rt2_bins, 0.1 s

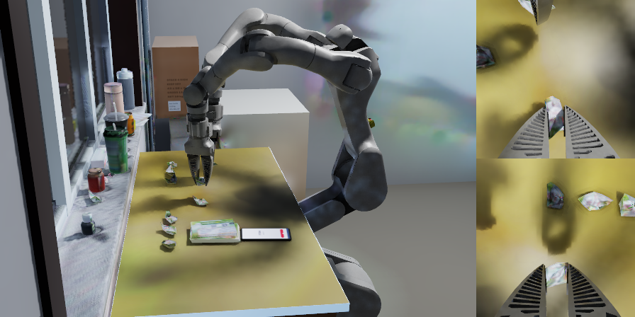R 451 -190 75, 6 1 -100, 13 -99 0, 39. L 487 -6 71, -3 -5 -100, -93 36 1, 28. Camera 531 1788 811, -9 -93 -34, -100 10 0

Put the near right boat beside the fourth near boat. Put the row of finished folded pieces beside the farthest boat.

0 138 135 128 128 128 128 175 135 133 128 128 127 142 198
